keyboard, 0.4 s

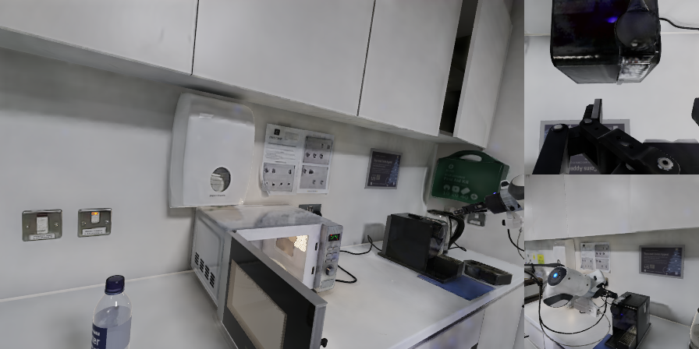R 856 172 1090, -46 50 73, -85 0 -53, 88. Camera 483, 1 10 100, 99 -12 0

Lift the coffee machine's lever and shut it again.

> a6 f11 w12 i1 x9
